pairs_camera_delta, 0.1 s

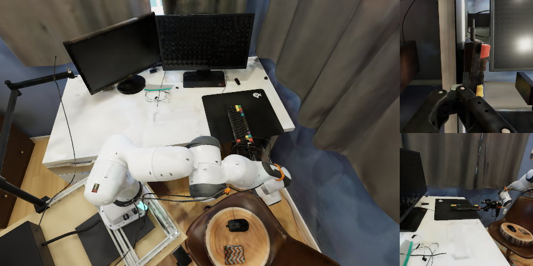R 260 62 1179, -27 -78 57, 0 -59 -81, 60. Camera 1039, 0 -58 -81

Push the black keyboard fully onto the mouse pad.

position x=+1 y=-30 z=+12 rotation rx=+0.6 ry=+0.9 rz=+1.2 grip=+1
